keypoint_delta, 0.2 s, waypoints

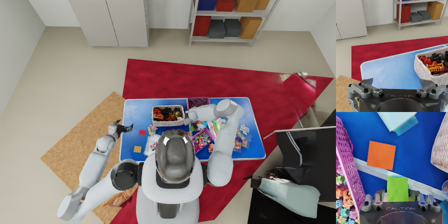R 251 1421 581, 11 99 4, -39 1 92, 56. L -279 1190 535, 24 59 77, 95 1 -30, 101. Camera 1432, 2 89 46, 100 -2 0

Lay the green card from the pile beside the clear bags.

R500500500502501496497500504
